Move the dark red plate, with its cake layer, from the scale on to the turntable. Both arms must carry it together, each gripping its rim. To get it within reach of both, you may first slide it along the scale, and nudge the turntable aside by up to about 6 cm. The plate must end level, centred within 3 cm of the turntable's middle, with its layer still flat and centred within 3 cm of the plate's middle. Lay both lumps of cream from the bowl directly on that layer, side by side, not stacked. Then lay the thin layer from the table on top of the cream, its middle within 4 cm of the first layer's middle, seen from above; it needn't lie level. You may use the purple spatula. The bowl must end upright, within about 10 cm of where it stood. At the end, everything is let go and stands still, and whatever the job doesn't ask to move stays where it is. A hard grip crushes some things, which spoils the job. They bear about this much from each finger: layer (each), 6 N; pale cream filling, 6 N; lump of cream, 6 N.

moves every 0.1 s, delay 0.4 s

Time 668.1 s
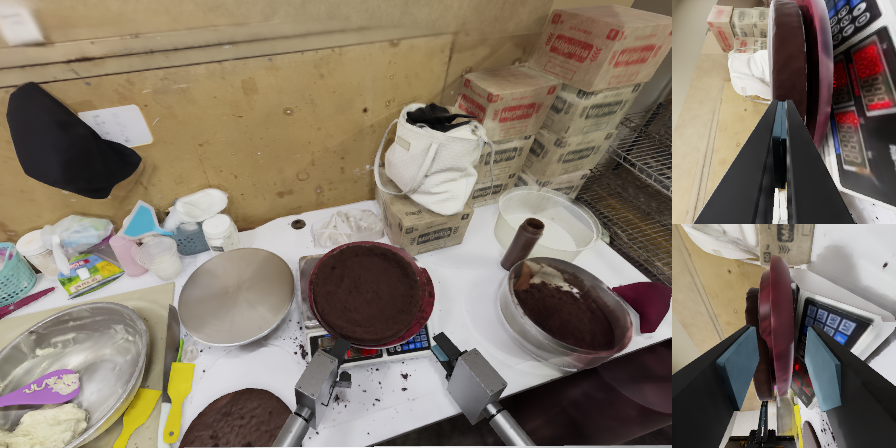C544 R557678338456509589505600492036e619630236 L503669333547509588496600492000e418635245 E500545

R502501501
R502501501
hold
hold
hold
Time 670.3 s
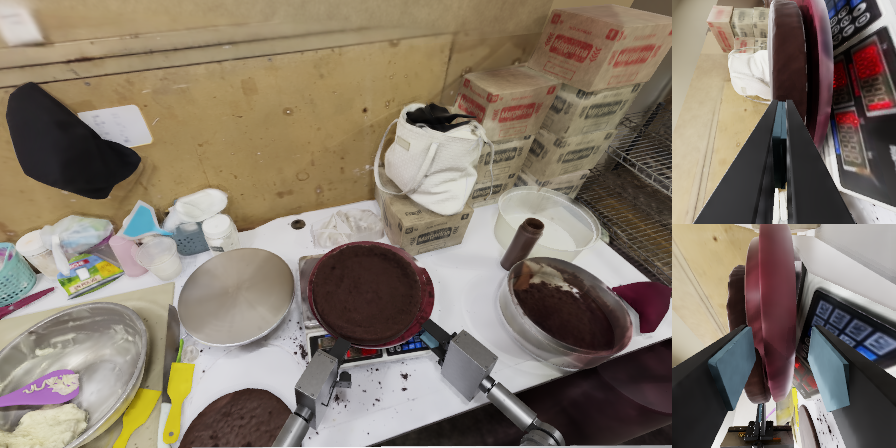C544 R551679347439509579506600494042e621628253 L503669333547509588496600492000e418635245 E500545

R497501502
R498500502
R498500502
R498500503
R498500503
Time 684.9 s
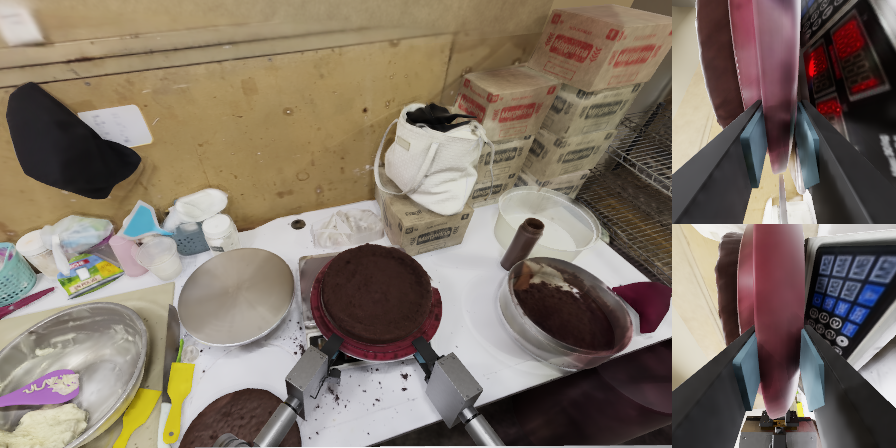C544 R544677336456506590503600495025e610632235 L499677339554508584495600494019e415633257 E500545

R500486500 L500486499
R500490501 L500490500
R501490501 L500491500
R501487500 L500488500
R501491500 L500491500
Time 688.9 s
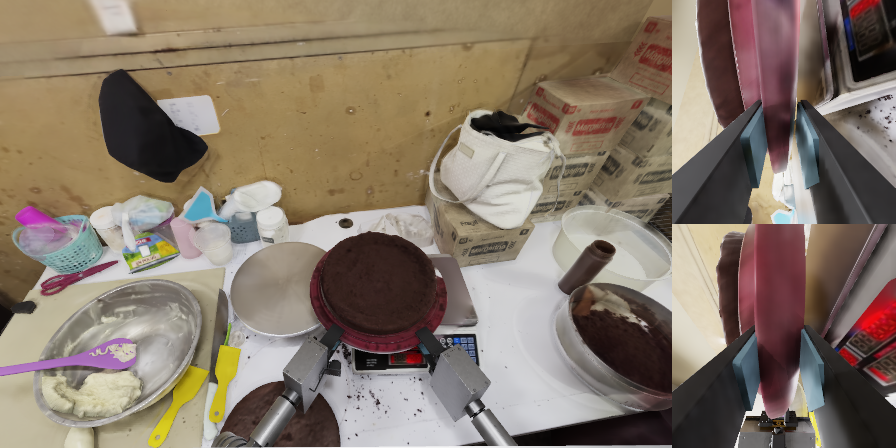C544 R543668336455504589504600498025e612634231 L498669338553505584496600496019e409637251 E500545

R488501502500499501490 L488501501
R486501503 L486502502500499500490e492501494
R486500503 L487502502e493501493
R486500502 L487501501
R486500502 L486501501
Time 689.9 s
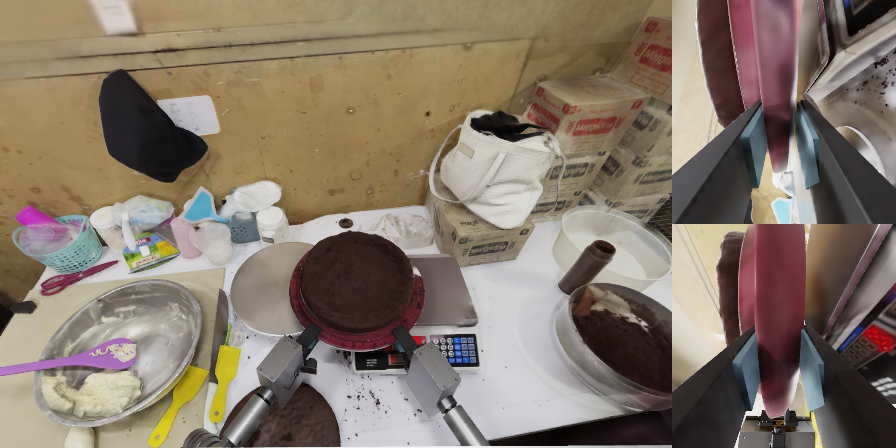C544 R530670338455504589504600498025e602636234 L485670340553505585496600497019e399638249 E500545

R487501502 L487501502
R487501503 L487501501
R486501503500499501490 L486501501500499499490
R486501502 L486501502
R486500502 L487501502
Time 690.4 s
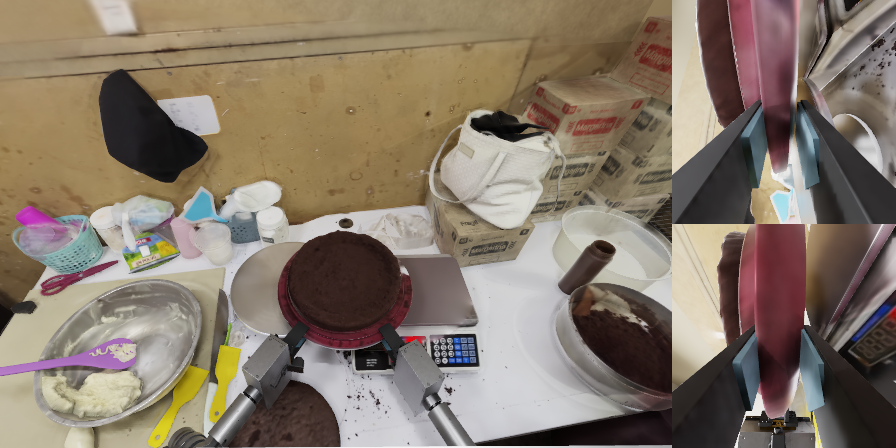C544 R523670339454504589504600498025e596636237 L478670340552506585495600496019e393637248 E500545

R486500502 L487501501
R486501502 L486501501
R486501503 L486501502
R487500503499499500490 L486501502500499500490
R487500502 L486501502
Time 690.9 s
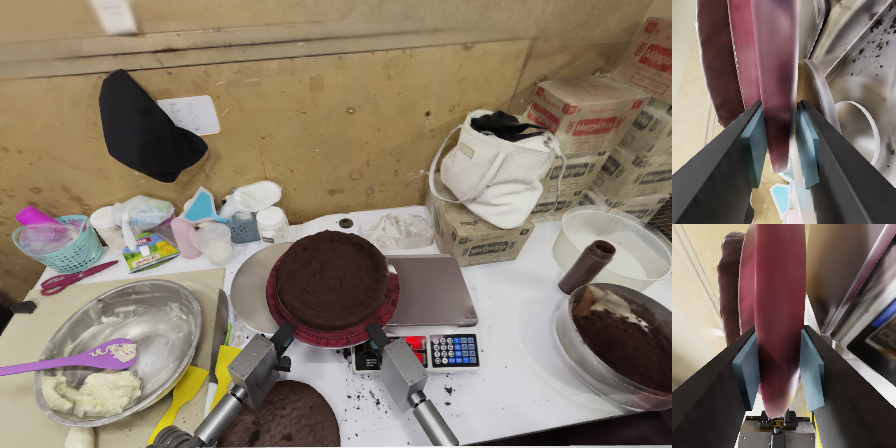C544 R516671340453503588504600498025e590636240 L470671341551506586496600496019e388636249 E500545

R486501502 L487501501
R485501502 L487501501
R486501503 L487501502
R487501503e492497513 L486501502
R486501502500499501490e493497514 L486501502
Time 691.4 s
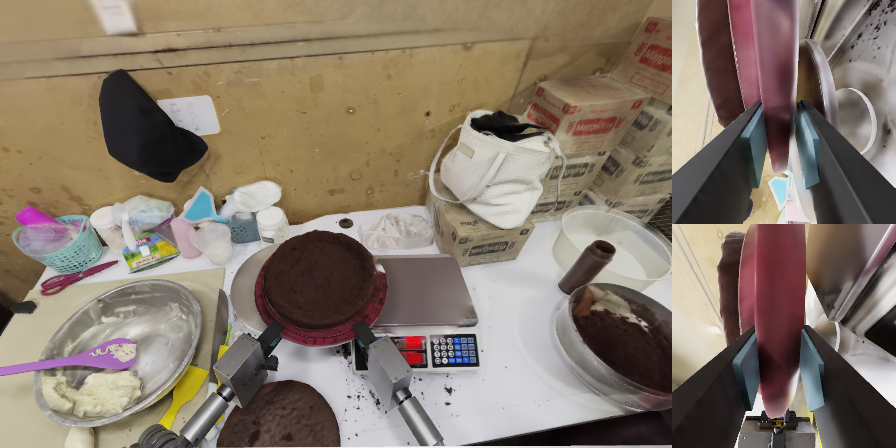C544 R508671341452504588504600498025e585635243 L463671342551506586496600496019e383634249 E500545

R485500502 L486501502500499500490
R486500502 L487501502
R486500503 L487501501
R486500503 L486500501
R486500502 L486501502
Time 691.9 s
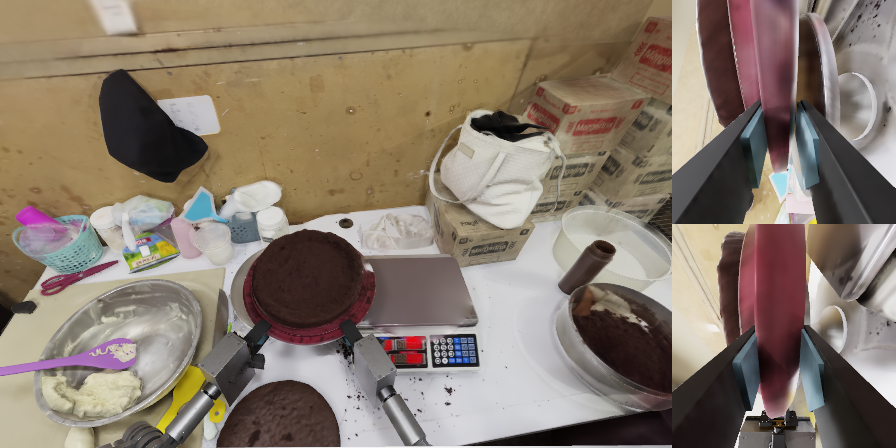C544 R501672342452504587504600497025e578633248 L456672343550506586496600496019e377633249 E500545

R487501502500499500490e490494512 L488501502
R492501501e496496511 L493500501
R493500501 L493501501
R491500502 L491501501500499500490
R491501502 L491501501
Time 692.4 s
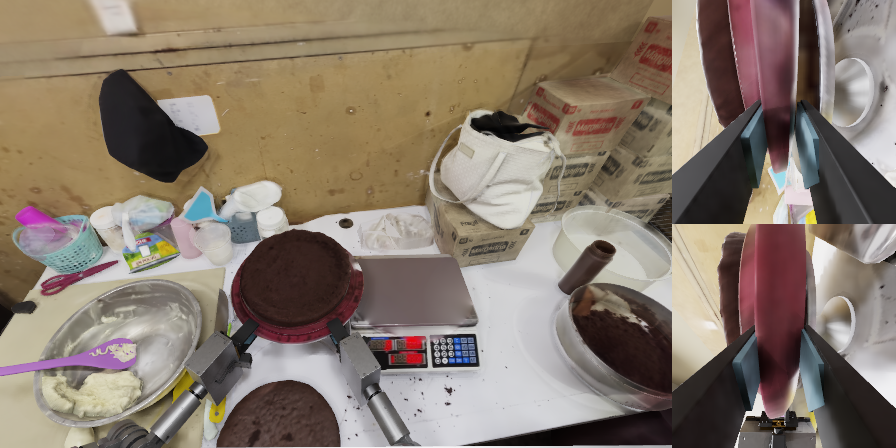C544 R494672344452504587504600497025e571631251 L449672343550506587496600496019e373631250 E500545

R492501501 L493501500
R492500501 L493501501
R493500501 L493501501
R494500501 L494501501
R494501501500499501490 L495501501
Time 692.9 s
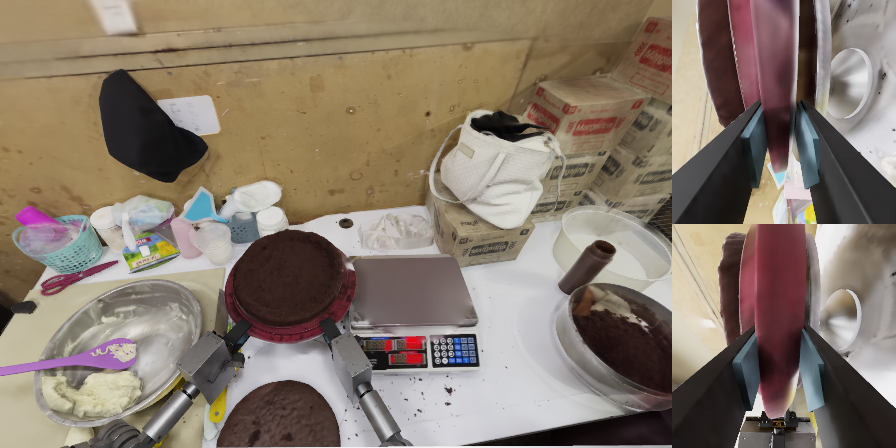C544 R490672344451504587504600498025e566628255 L445673344549506587496600496019e371630250 E500545

R495502501 L496502501499499500490
R495502501499499500490 L497502500
R496503501e492491509 L497503500e499497502
R497501501e489491509 L497502501e498497503
R495496501 L498500501
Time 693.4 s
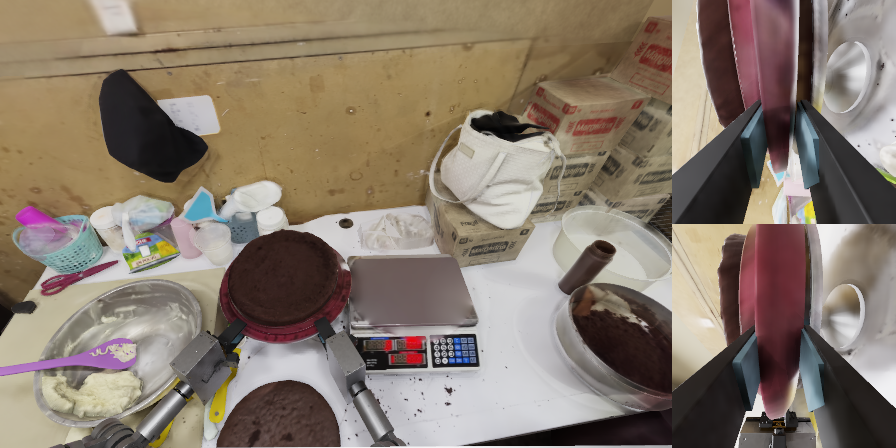C544 R488673345451504587503600497025e561625259 L442673344549506587495600495019e369629250 E500545

R499501500 L499501500499500500490
R499502500499500500490 L499502500498500500490
R498502500 L499502500
R499502500 L500502500
R499503500499500501490 L500503500498500500490
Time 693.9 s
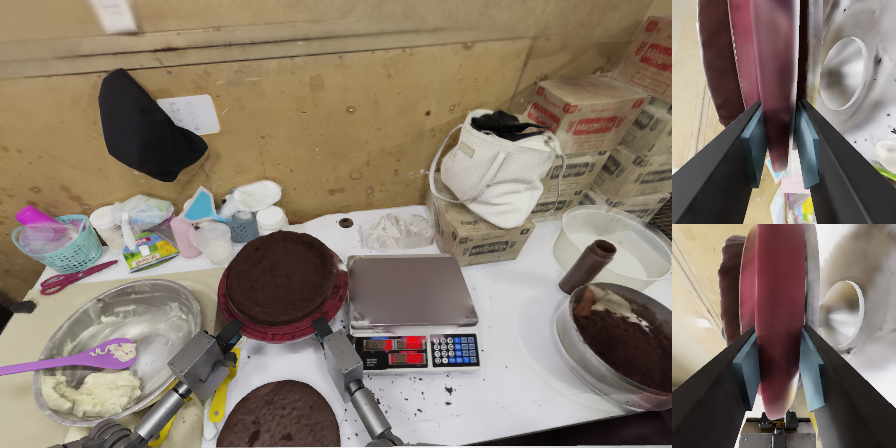C545 R489675344451506587503600496025e561624260 L443675343548507587496600495019e371630249 E500545

R499503500 L500503500
R499502500 L499502500
R500503500498500500490 L499503500
R500504500 L500503501499500499490
R500504500e493496499 L501503501
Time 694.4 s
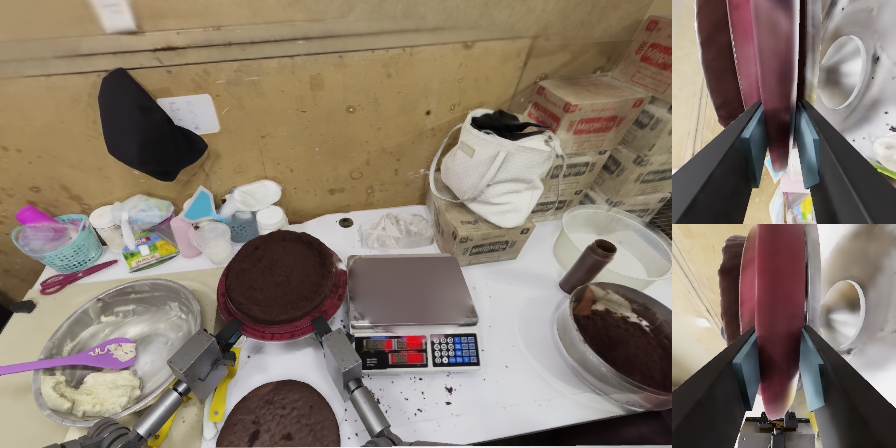C545 R488675344451506587504600496025e560624261 L442675343548508587495600493019e370630249 E500545

R499504499498500502490 L500504500498500499490
R499502500 L500503500
hold
hold
hold
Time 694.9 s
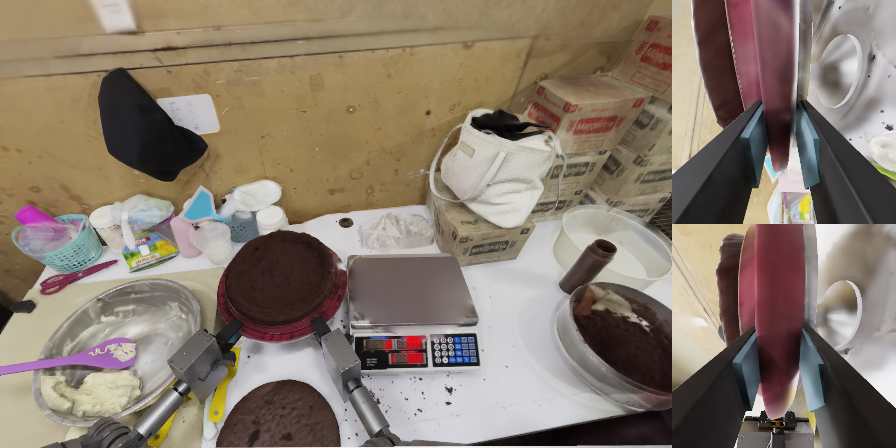C545 R488676344450507587506600495025e560623262 L442676344548509587495600492020e370630250 E500545

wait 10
R500502500498500502514 L500500500500500500517
R500501500498500502511 L500500500500500500517
R500500500498501503500 L500500500500500500508
Re496499497
hold
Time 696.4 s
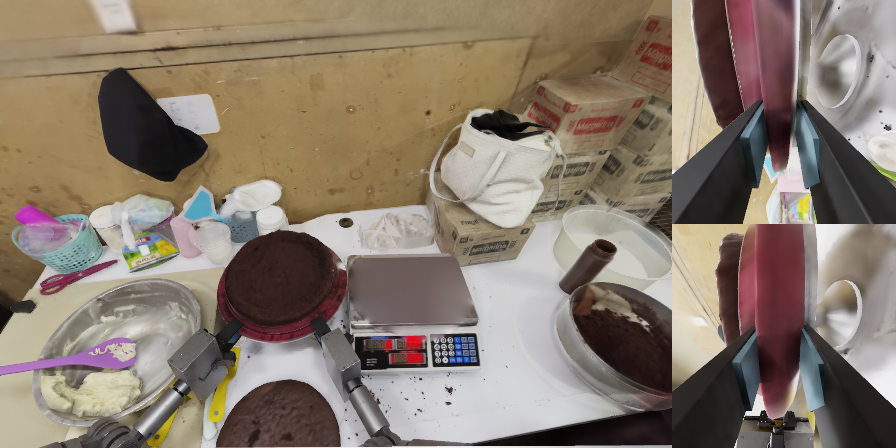C545 R488677344450508586507600495031e559623262 L442677344548510587495599491027e370630250 E500545

hold
R502500497 L497500494
R504500493 L494499489
R506500493 L493500488
R505500495 L495500491
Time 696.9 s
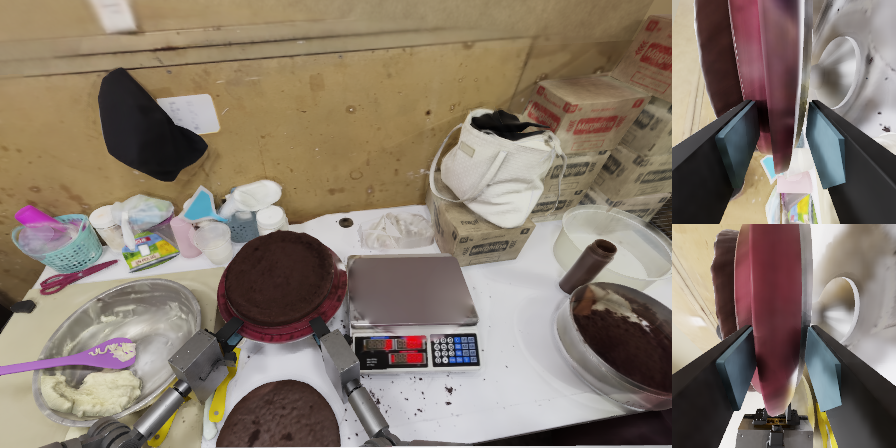C545 R487677344450508586505600493036e561623262 L442677344548510587496600491036e370630249 E500545

R505499494 L495499490
R506499492 L493498489
R506499491 L493498488
R506499491 L493497488
R506499493 L494498489
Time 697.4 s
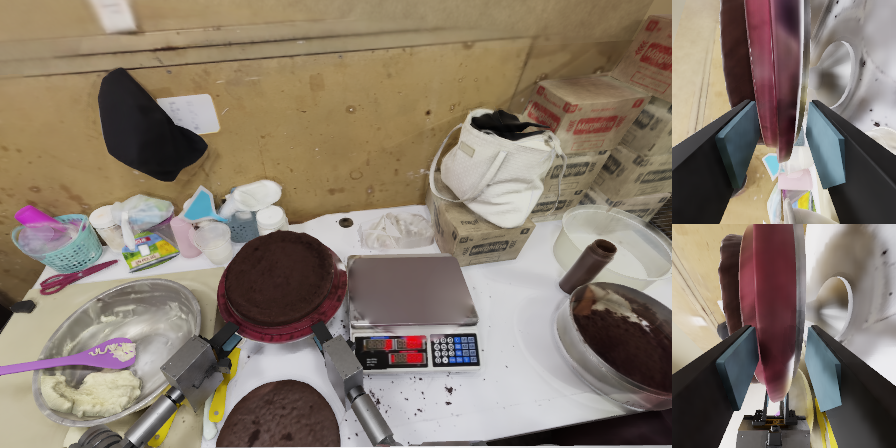C545 R489676340450509586505600493036e568626265 L441675339549509587496600492036e367629246 E500545

R504499495 L496493494
R503499496 L498488498
R503499497 L499487499
R503499497 L500487499
R502500497 L500487499
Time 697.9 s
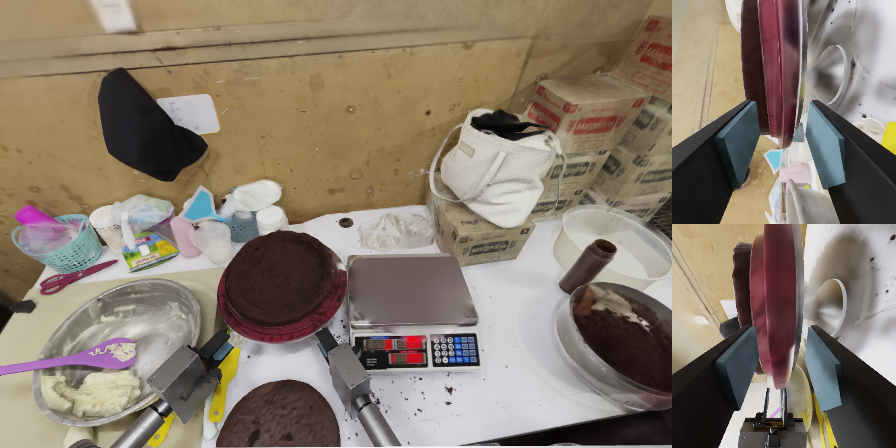C545 R492676336450509586505600493036e575628266 L437673333549509587496600492036e363627242 E500545

R502500497 L499487499
R502499496 L499487499
R502499498 L499487500500500500529
L500487500500500500529
L500487500500500500515
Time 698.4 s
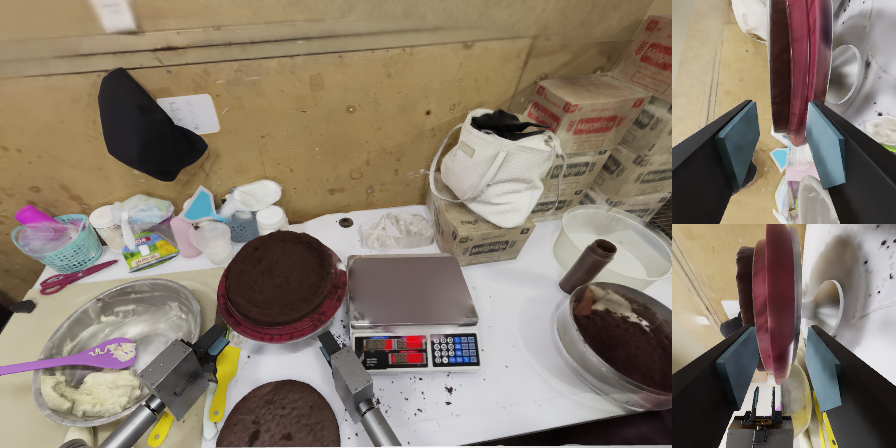C545 R493675334450509586505600493036e577629266 L437665333548509587496600492036e360625239 E500545

L500488500
L500489500
L500491500
L499492500
L499492500
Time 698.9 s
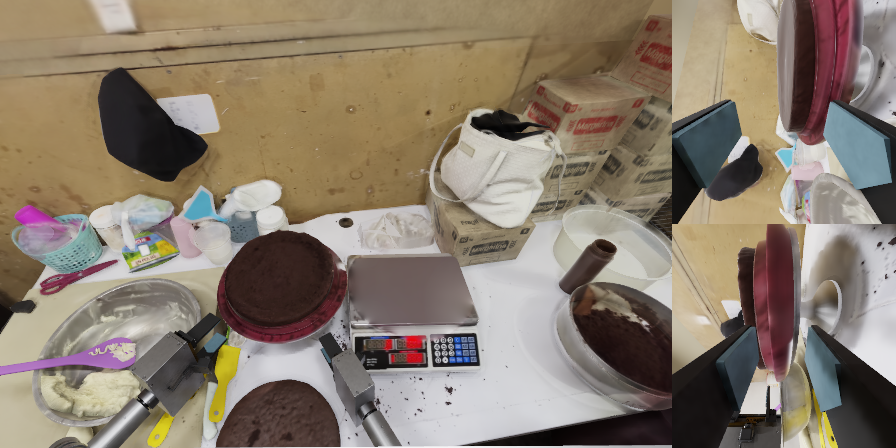C545 R494675333450509586505600493036e578629265 L437658333548509587496600492065e357623237 E500545

L500493499
L500494499
L500496500
Re498498505 L500496500
Re498498505 L500496500
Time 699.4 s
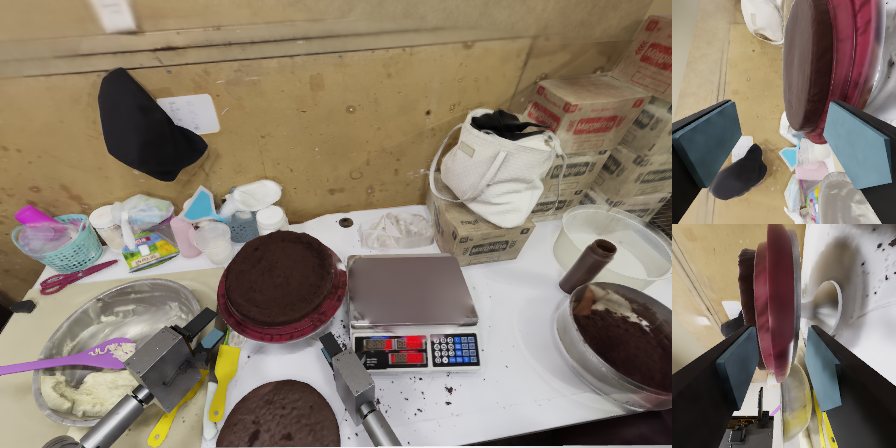C545 R494675333450509586505600493036e578629266 L437653333548509587496600492065e356622235 E500545

L500496500
L500496500
L500497500
L500497500
L500498500
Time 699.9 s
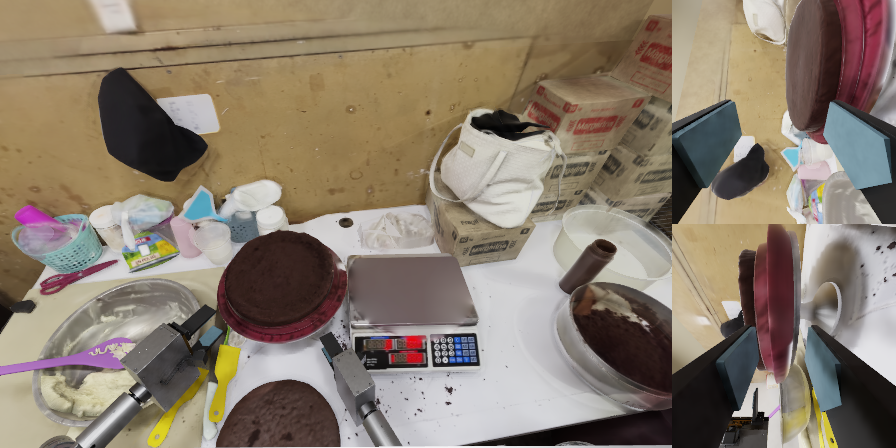C545 R494675333450509586505600493036e578629266 L437651333548509587496600492065e356622234 E500545

L500498500
L500498500
L500497500
L500498500
L500498500
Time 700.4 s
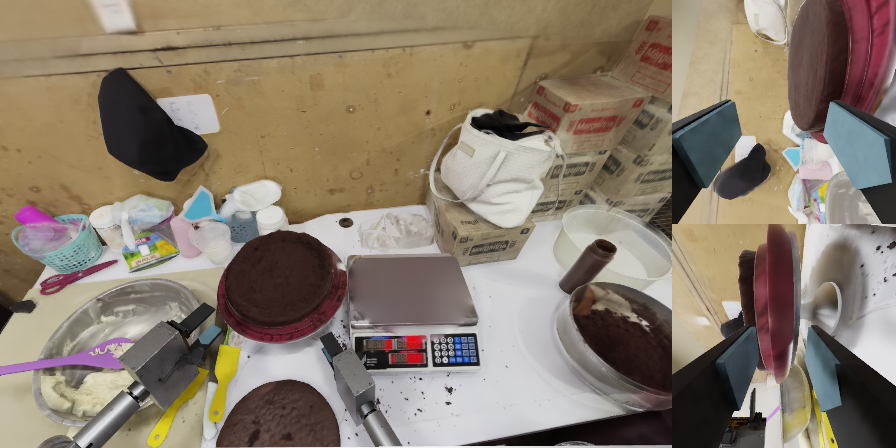C545 R494675333450509586505600493036e578629266 L437649333548509587496600492065e356622233 E500545

L499498500
L500497500
L500497500
L500498500
hold
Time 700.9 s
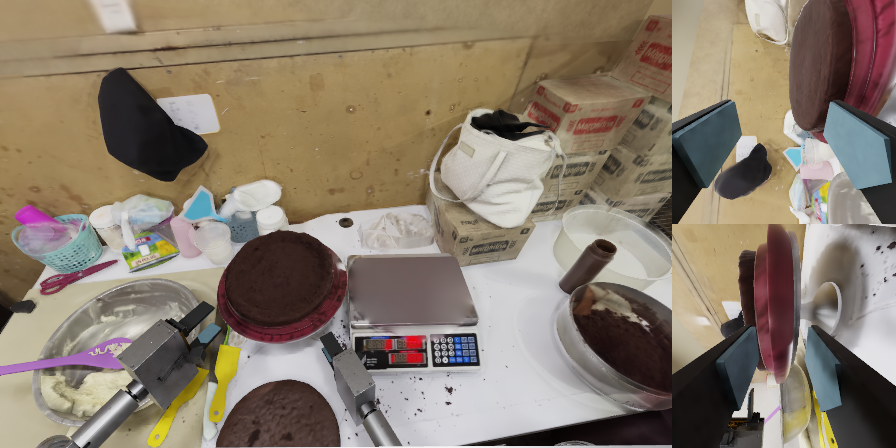C545 R494675333450509586505600493036e578629266 L437648333548509587496600492065e355622233 E500545

hold
hold
hold
L499500501e499500501
L496498503500499499500e499500501
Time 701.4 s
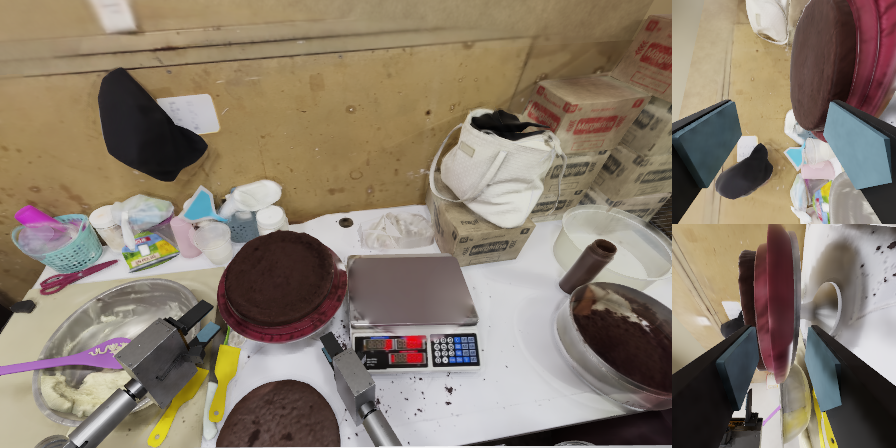C545 R494675333450509586505600493036e578629266 L437647333548509587496600492065e355621233 E500545

L493496507500497498500e500500502
L489494511499495497500e500500503
L485493515499494496500e499500504
L482491518499493495500e499500505
L478491520499492495500e499500506
L474490522499490494500e499499506
L470490523499489493500e499500507
L467491524498488493500e499499507
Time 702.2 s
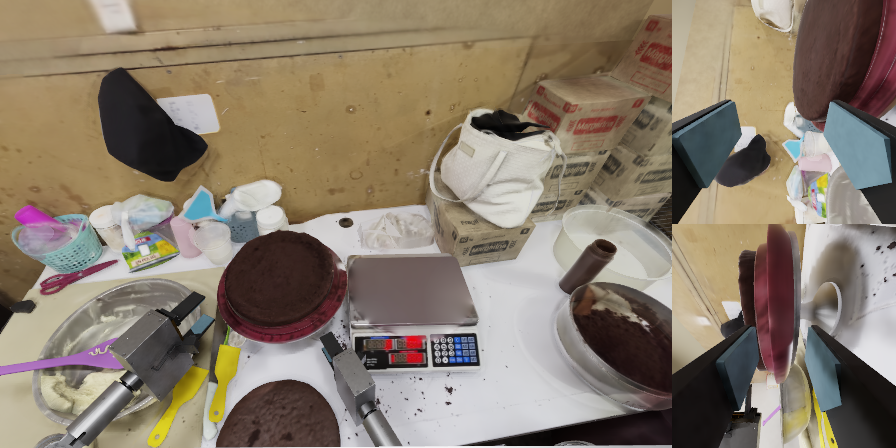C545 R494675333450509586505600493036e578629266 L430644339541508591503599489065e355621234 E500545

L463493525497487493500e499499508
L460494524497486492500e499499509
L457496523496485492500e499498509
L455499521495484492500e499498510
L454502519495484492500e499498510
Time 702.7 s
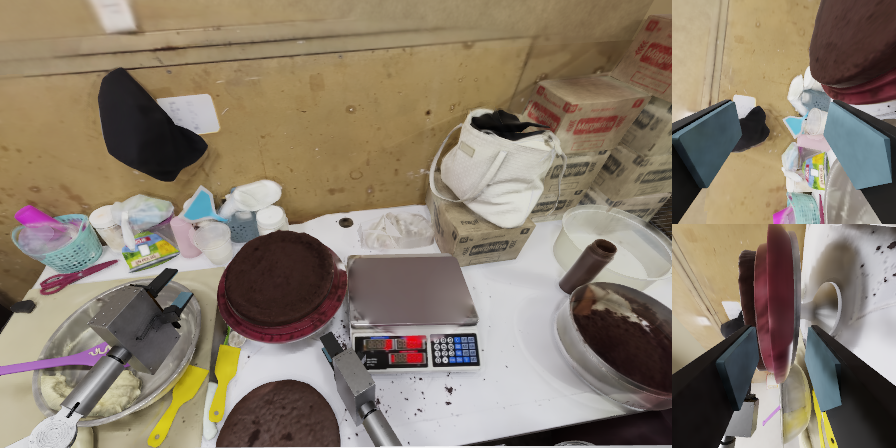C545 R494675333450509586505600493036e578629266 L413640351521508597518598488065e354621237 E500545

L454506516494484492500e499498510
L453509513492484492500e498497510
L454512509491484491500e498497510
L456515506491484491500e499497511
L459519502489484492500e499497511
